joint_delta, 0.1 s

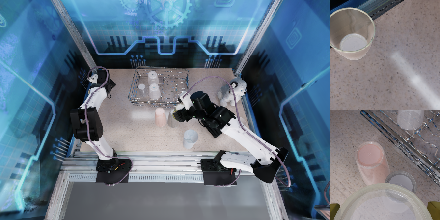R joints 45 64 66 -43 -1 2, 229 -71 272, 52 56 -65, 71 -71 -5, 62. L joints 5 100 75 -26 -23 -40, 448 410 157, 54 44 -72, 74 -65 16, 93. Camera -170 1 957, 50 1 -87, 1 -100 0

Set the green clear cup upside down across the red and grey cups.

R504509504459507470490 L536565518511439546501
